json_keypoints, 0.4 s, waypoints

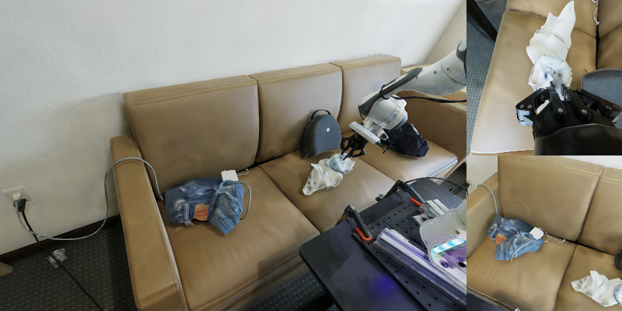R 490 -305 122, 7 44 -89, 98 12 13, 20. Camera 43 607 835, 64 -38 -67, -46 -89 6
{"arm": {"points": [482.3, -358.0, 229.3, 470.5, -307.1, 119.5, 510.1, -302.3, 124.8]}}

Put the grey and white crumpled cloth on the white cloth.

{"arm": {"points": [481.0, -356.9, 227.9, 455.6, -306.5, 116.6, 523.1, -298.8, 125.7]}}
